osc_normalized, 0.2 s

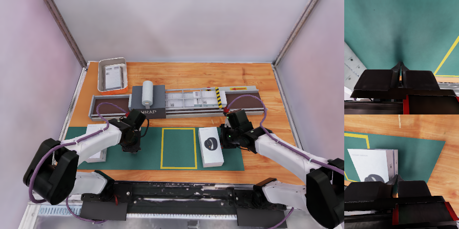R 221 -167 41, 40 28 -87, 17 -96 -23, 2. L 182 218 19, 22 2 -97, 1 -100 -2, 3. Camera -111 20 855, 50 4 -86, 5 -100 -2

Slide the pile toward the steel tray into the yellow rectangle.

[-0.046, 0.061, -0.010, -0.004, 0.014, 0.001, 0.93, 0.000, 0.000, 0.000, 0.000, 0.000, 0.000, 0.93]
